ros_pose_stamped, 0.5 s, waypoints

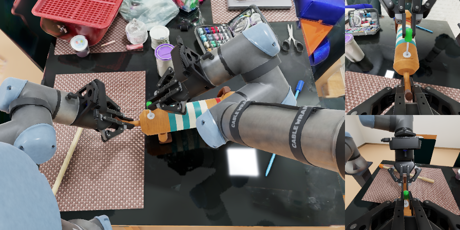R 404 63 170, -15 80 -58, 98 19 -1, 14. L 391 134 87, 14 -69 -71, -98 -19 0, 15. Camera 1 -7 854, 48 3 -88, 1 -100 -2
right_pose: {position: {x: 0.4044, y: 0.0632, z: 0.1702}, orientation: {x: -0.569, y: -0.684, z: -0.289, w: 0.354}}
right_gripper: {position: 0.0136}
left_pose: {position: {x: 0.3914, y: 0.1344, z: 0.0866}, orientation: {x: 0.714, y: -0.588, z: 0.294, w: 0.241}}
left_gripper: {position: 0.0151}

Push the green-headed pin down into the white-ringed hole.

right_pose: {position: {x: 0.4043, y: 0.0632, z: 0.1462}, orientation: {x: -0.570, y: -0.682, z: -0.293, w: 0.351}}
right_gripper: {position: 0.0000}
left_pose: {position: {x: 0.3915, y: 0.1342, z: 0.0866}, orientation: {x: 0.712, y: -0.587, z: 0.298, w: 0.245}}
left_gripper: {position: 0.0001}
